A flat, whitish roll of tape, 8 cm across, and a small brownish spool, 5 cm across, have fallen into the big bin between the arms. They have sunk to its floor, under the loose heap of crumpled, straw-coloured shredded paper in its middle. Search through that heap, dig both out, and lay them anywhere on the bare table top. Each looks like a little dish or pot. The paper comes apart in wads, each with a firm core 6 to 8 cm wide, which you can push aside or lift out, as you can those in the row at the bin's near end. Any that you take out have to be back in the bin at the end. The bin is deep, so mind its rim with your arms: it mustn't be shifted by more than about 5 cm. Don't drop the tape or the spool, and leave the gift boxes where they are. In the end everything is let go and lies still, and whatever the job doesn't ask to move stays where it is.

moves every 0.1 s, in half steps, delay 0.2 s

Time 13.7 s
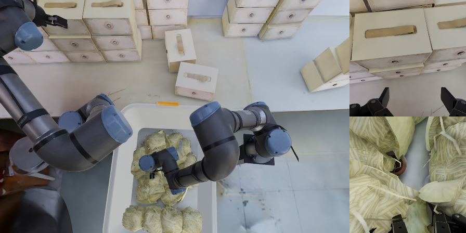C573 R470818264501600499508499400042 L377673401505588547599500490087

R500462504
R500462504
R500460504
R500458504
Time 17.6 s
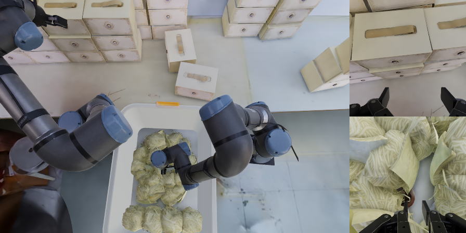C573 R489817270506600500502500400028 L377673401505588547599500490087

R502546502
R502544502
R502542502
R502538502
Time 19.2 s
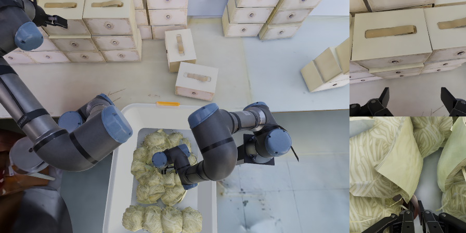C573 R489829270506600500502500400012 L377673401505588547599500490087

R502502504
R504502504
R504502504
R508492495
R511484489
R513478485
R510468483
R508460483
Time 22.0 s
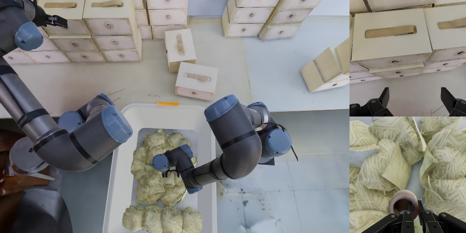C573 R491810265506600500502500400012 L377673401505588547599500490087

hold
R496494504
R483478516
R467450533
R445412560
R428372587
R419332616
R419294644
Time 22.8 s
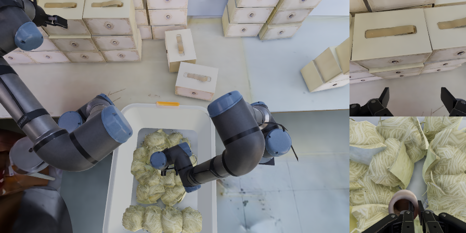C573 R486801271506600500502500400012 L377673401505588547599500490087

R439332620
R451306641
R469280660
R480320630
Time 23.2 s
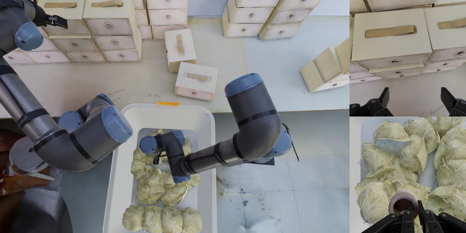C573 R478779287506600500502500400012 L377673401505588547599500490087

R499290653
R522266669
R523310636
R547286650
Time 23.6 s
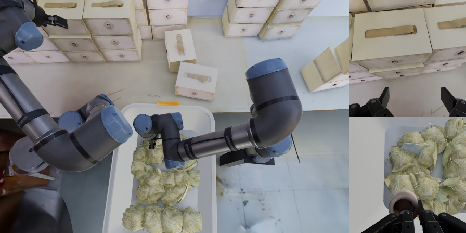C573 R477754305506600500502500400012 L377673401505588547599500490087

R569276654
R562322623
R580312625
R594316618
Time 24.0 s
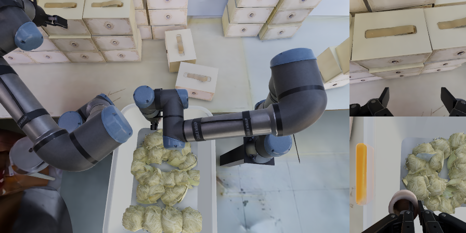C573 R483730322506600500502500400012 L377673401505588547599500490087

R601320611
R600338597
R581374573
R557416549
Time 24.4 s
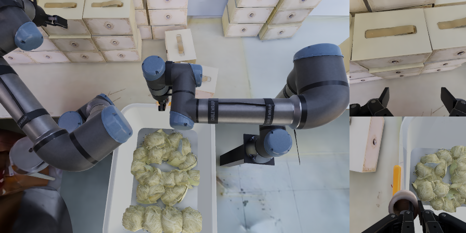C573 R495709335506600500502500400012 L377673401505588547599500490087

R533450529
R518474516
R507486509
R503492506
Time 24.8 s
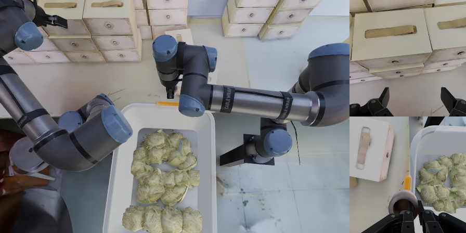C573 R500701339506600500502500400012 L377673401505588547599500490087

R500496504
R498498504
R498498502
hold
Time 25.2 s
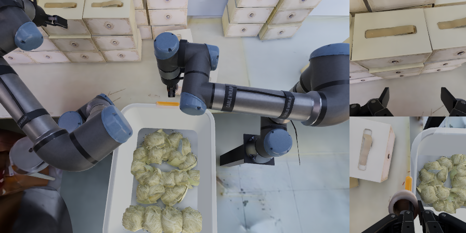C573 R500701340506600500502500400012 L377673401505588547599500490087

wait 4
R488508503
R459526516
R415554536
R365592561
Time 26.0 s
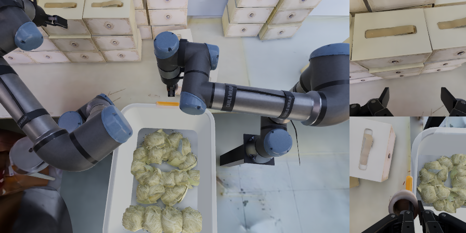C573 R498701340506600500502500400012 L377673401505588547599500490087

R324634587
R352618574
R336652590
R329686605
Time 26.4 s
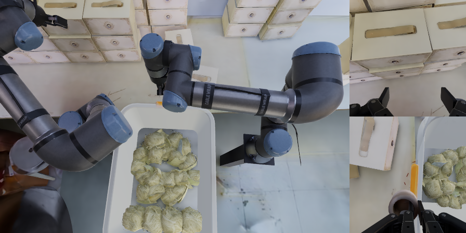C573 R483712347506600500502500400012 L377673401505588547599500490087

R364656585
R359688598
R367710603
R399670582
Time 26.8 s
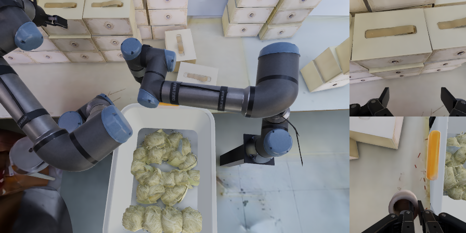C573 R463734360506600500502500400012 L377673401505588547599500490087

R408680583
R425668576
R440642562
R460602544
